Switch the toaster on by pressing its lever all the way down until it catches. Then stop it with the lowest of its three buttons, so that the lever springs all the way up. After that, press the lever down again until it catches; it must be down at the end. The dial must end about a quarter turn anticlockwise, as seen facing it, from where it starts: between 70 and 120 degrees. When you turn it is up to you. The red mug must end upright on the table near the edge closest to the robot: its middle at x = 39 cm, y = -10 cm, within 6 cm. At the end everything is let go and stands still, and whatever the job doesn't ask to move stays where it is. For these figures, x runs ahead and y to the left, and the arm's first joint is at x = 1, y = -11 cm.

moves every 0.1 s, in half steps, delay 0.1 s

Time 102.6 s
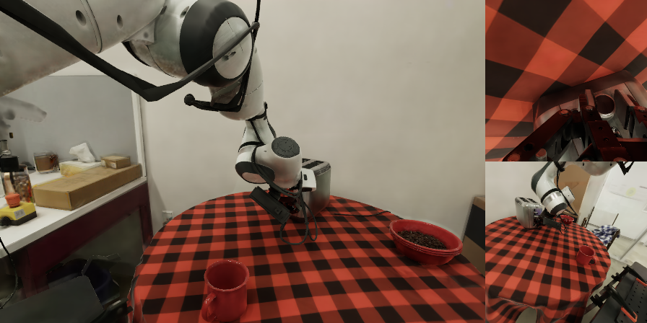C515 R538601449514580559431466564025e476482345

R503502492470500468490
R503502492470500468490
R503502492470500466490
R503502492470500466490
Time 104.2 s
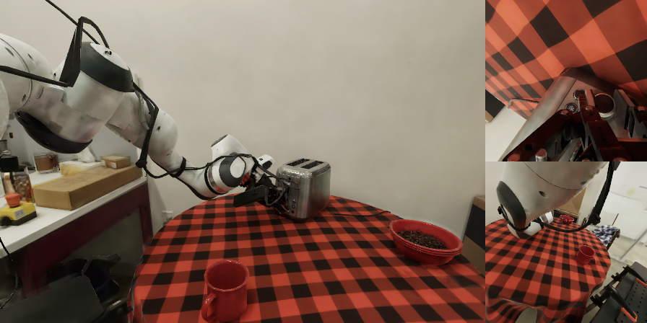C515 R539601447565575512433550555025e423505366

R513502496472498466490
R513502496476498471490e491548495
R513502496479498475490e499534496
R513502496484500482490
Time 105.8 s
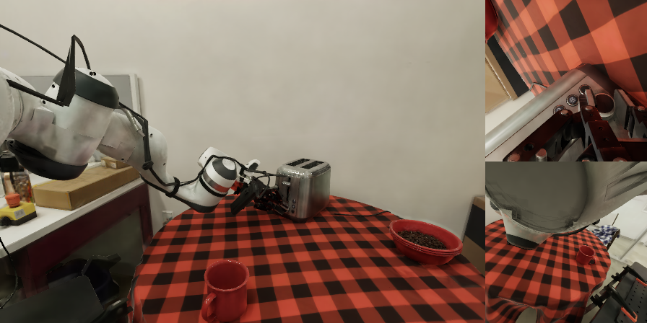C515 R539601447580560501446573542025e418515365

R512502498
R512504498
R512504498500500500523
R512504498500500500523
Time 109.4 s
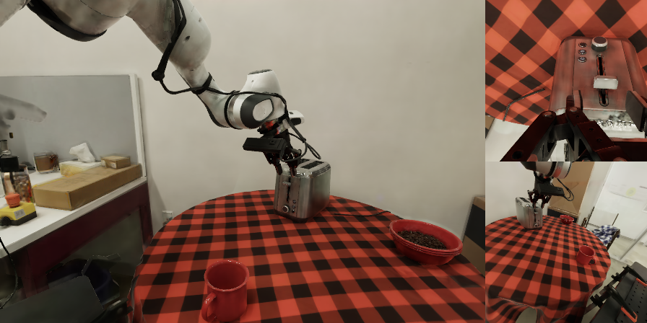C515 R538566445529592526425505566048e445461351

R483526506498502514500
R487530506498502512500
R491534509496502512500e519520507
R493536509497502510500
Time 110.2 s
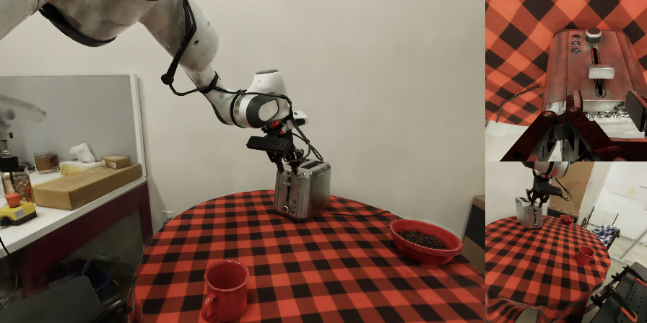C515 R540567449526592528425501567048e449463352

R481528491493502507500
R481528489493502507500
R485524490495502505500
R491516495
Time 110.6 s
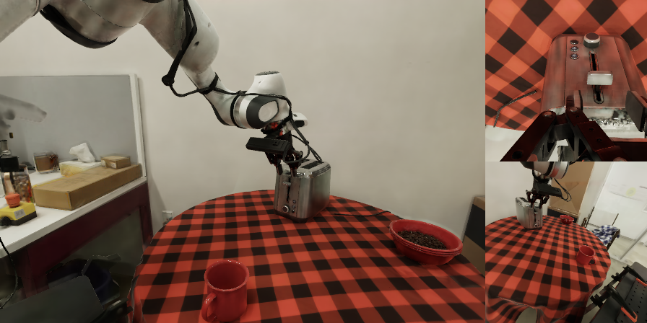C515 R539569449524593526425501566048e449464352

R497508496
hold
hold
hold
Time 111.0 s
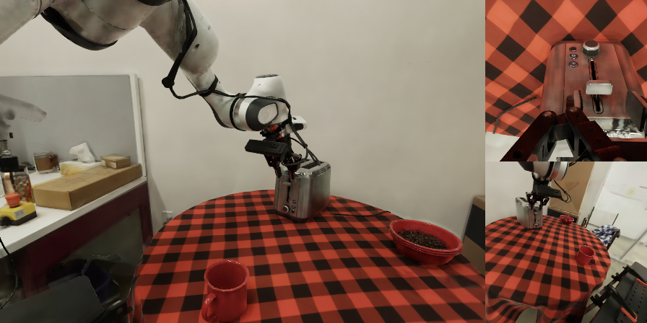C515 R538571448523594525426500567048e449465352

R498496500
R498496500
R498496500
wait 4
R499498496500500502460
R501498494500498502460
R501508494500498502460
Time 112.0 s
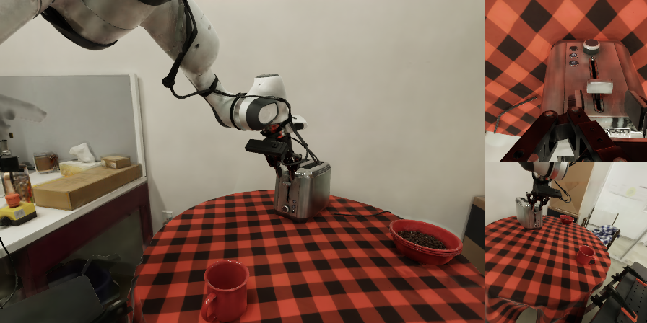C515 R538570448523594525426500567042e449465352

R501518494500498500463
R499536496500498500472
R499550496500498500481
R503560496500498498490
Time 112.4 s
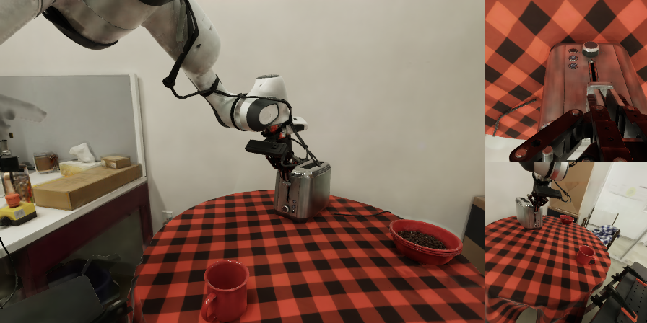C515 R538572448522594525426499567006e450465352

R506562497
R508548499
R508536501
R510526501
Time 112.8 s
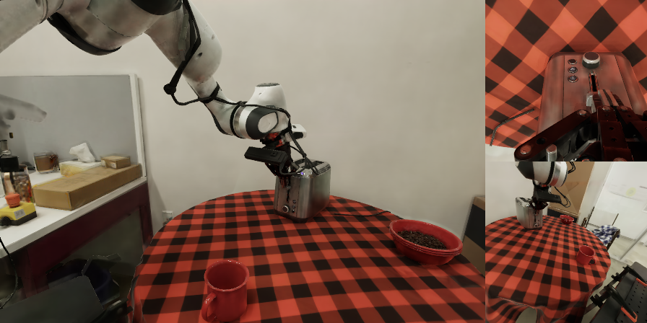C515 R537577447521595525426499567000e451467353

R510522501
R510520501
R510520501
R510518501
R508514501
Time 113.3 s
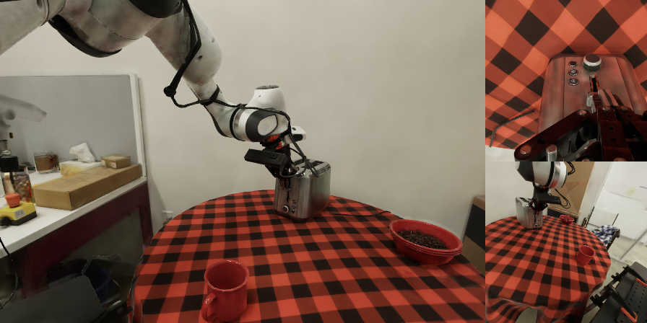C515 R537579447522594525426500567000e451468353

R506520503
R503524504
R503532504
R503536504
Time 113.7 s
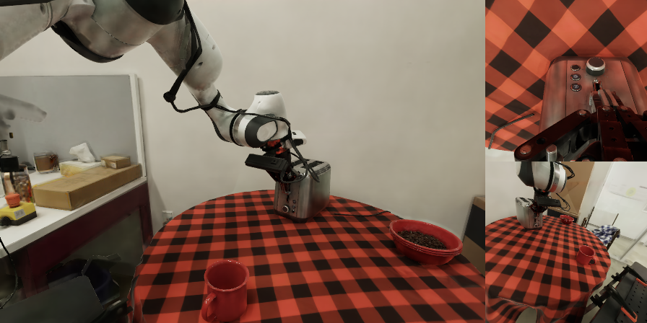C515 R538583447523594525426500567000e451470354

R501536504
R501536504
R501536504
R501534504
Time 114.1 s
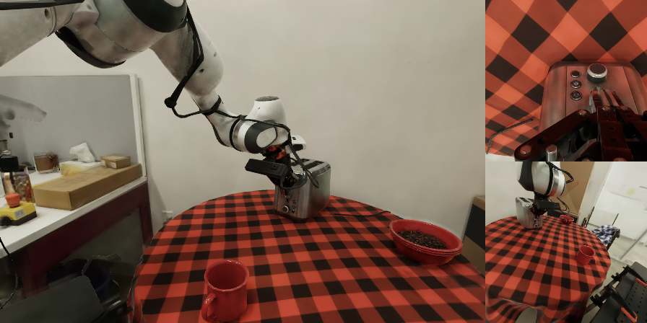C515 R538586447523594526426500567000e452472355

R501530504
R501526504
R501520504
R501514504
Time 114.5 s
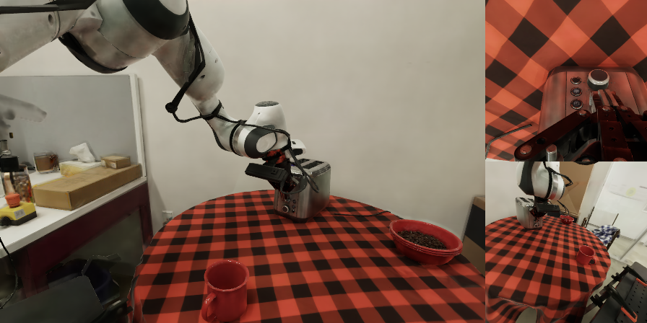C515 R538590447523594526426500567000e453474356

R501510504
R501510504
R500490500
R498470498
R497462490507500493500
R497454479514500488500
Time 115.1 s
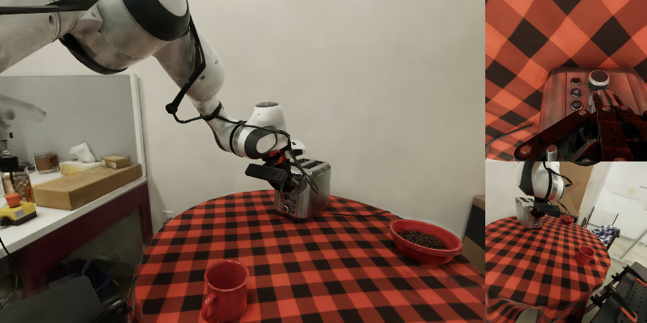C515 R538589447523594526426500567000e453474356

R491458464518500482500
R480464455522498483500
R472468450522498483500e522428454
R472468448520498484500
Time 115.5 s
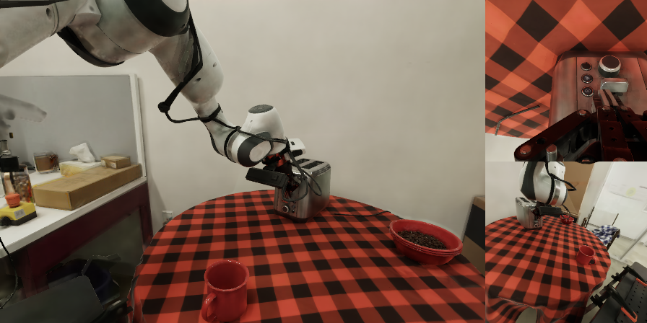C515 R541587446534587536426501567000e454472354

R474468454515498490500
R473466462511496491500
R472464468511494491500
R471466472511494489500
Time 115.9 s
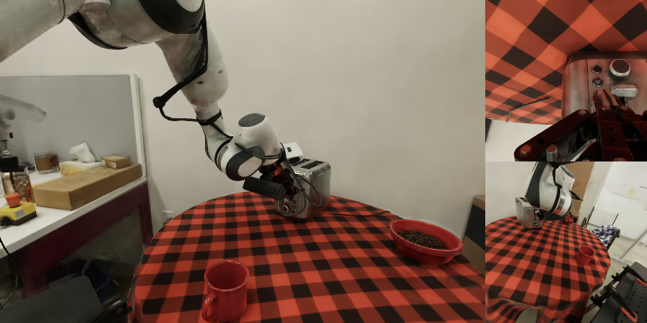C515 R542586440541580544427500569000e460469350

R473470476509494491500
R475474477507494493500
R474474481507494493500
R474476486505492495500
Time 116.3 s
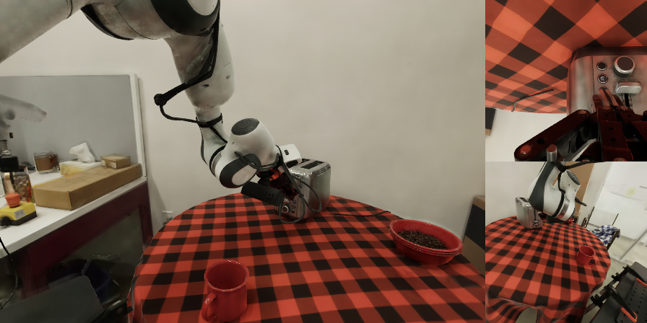C515 R541585437546575548428500569000e466468346

R473478490503492496500
R474482495500492500500
R474482497500494500500
R474482499498494502500
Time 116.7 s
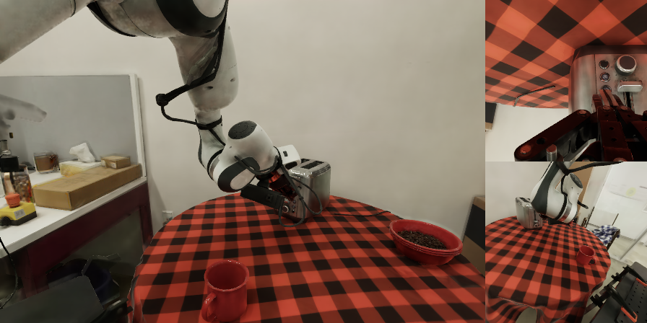C515 R541584436547573550427500569000e468468344

R474482499498494502500
R478484497
R482486498
R488492496
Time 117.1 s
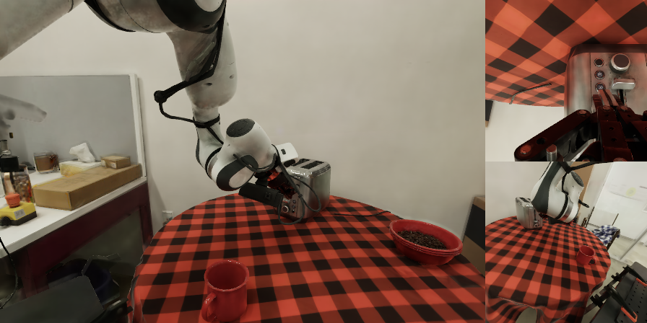C515 R539583436546573551426501567000e468466343

R492500499
R496504499
R502506500
R504504501
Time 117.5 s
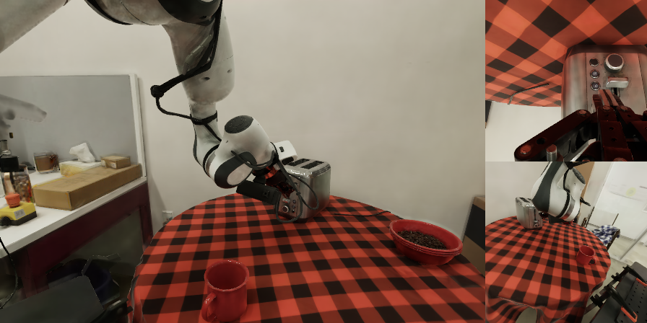C515 R537582436545574551425500566000e467464343

R506504501
R506502503
R505502505
R503500504
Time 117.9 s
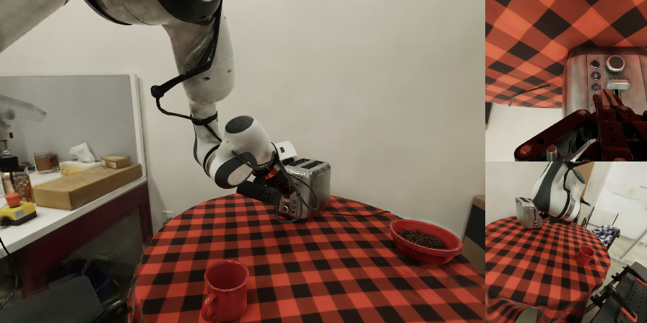C515 R538582435545574550425500567000e467464343

R503500504
R503500504
R503500504
R505522505
R505544507
R505574507
R509596507
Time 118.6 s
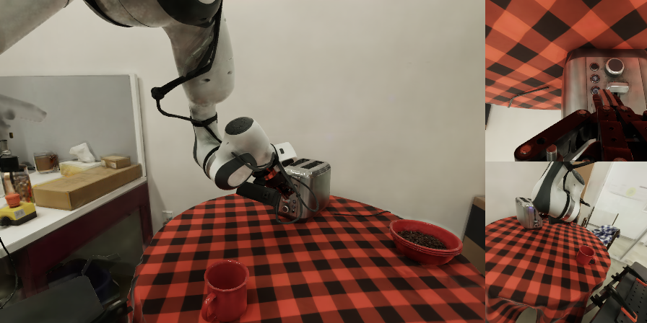C515 R537584435544574550425500566000e467466343

R513582506
R521578513505502495500
R524568517507504495500
R524556519507504495500
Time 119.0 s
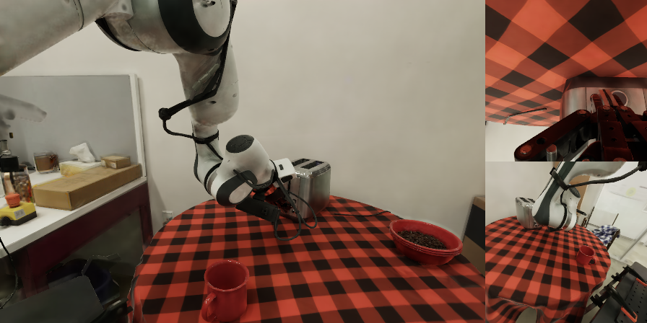C515 R537596435543576549425500566000e470474346

R531540526506504497500
R534526531506502497500
R531514528504502497500
R529510528e496532514
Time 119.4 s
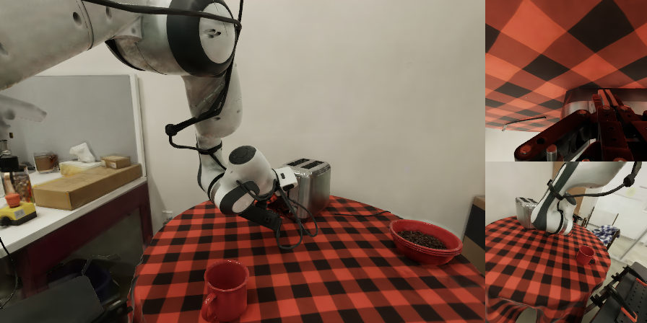C515 R539602438544575550425500567000e471481348

R525510523
R521508523
R516510518
R514510518
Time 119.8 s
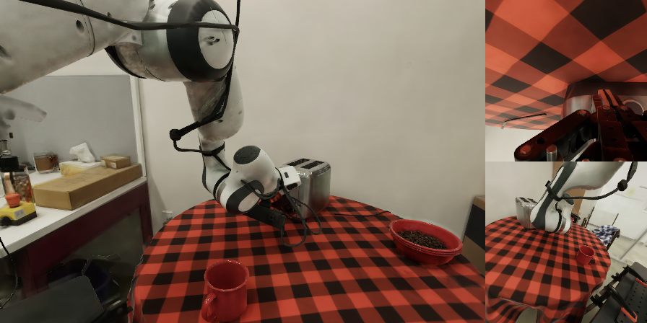C515 R543602441545574550425500567000e471483349

R516512516
R518512518
R516512514
R513510512
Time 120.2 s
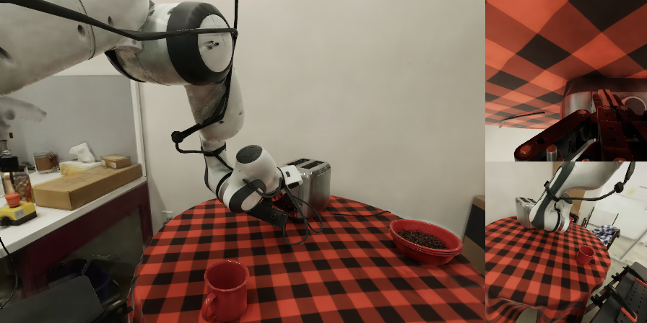C515 R544602443545574550425500566000e470484350

R509512507
R505510505
R505510505
R505510505
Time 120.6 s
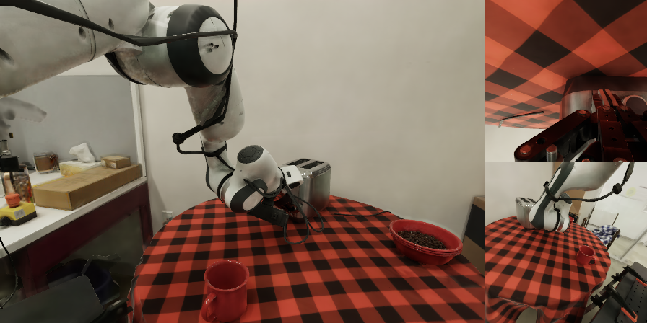C515 R545602443545574550425500566000e470485350

R506508503
R506506503
R506502503
R506500503
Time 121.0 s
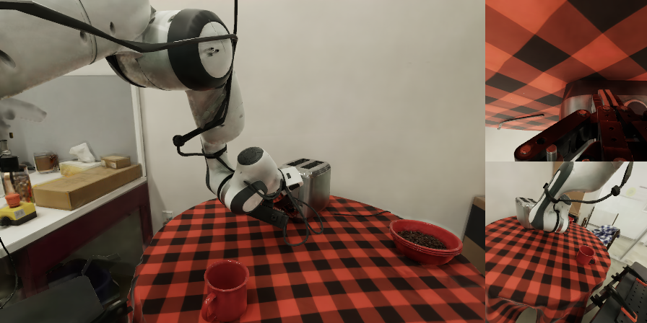C515 R545603443545574550425500566000e470486351

R506496503
R506494503
R506492503
R506492503
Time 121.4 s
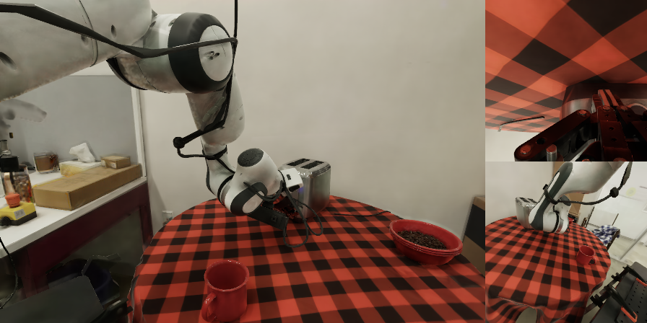C515 R545604444545574550426500567000e470487351

R506492503
R504492503
R492484485
R478478469
R458454452498500502500
R440434438493500507500
R430400449479498519500
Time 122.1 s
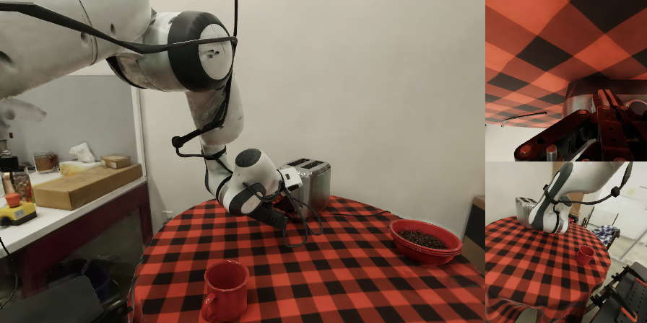C515 R545602443547573550426501568000e469485351

R425372458468498530500
R421352472459496537500
R427384470468496530500
R432394463468500532500e409390472
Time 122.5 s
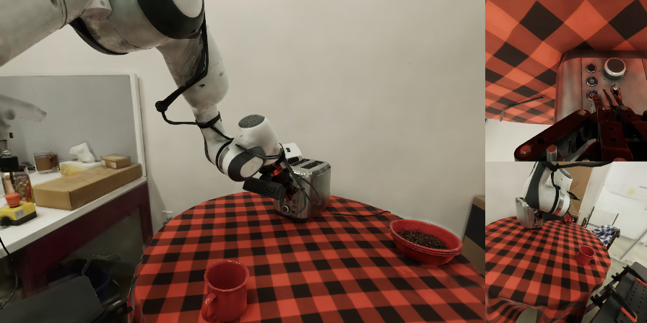C515 R540584444538582542425501566000e458469351

R466432467468504530500
R502438488468504526500
R515466494475504519500
R517496490482504512500
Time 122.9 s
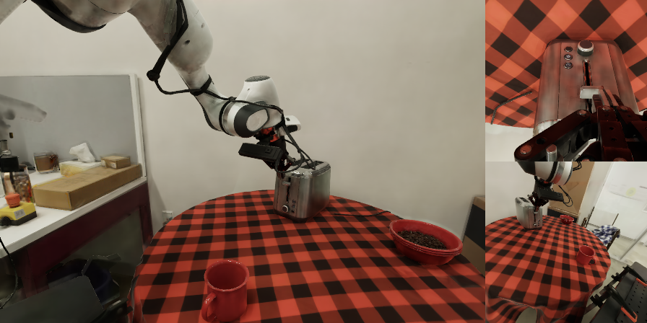C515 R535568447526591532424498565000e447460350

R516524482487504506500
R515542480487504504500
R517546480487504504500
R515540478490504503500
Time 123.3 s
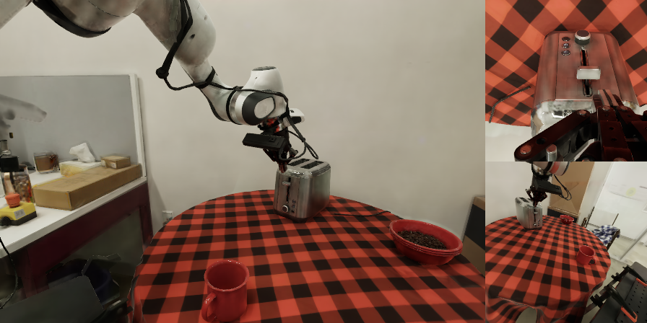C515 R536565450523593530424498566000e448461350

R513534476490504503500
R510530471492504503500
R508528467491504505500
R507526465491504505500
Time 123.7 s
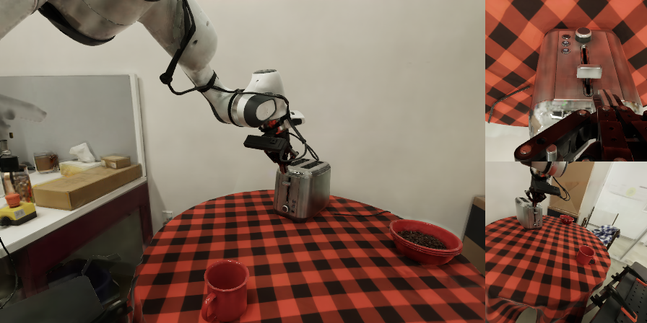C515 R537566452524593529425499566000e449463351

R505526464491504505500
R504522470492504503500
R499516480
R493510489
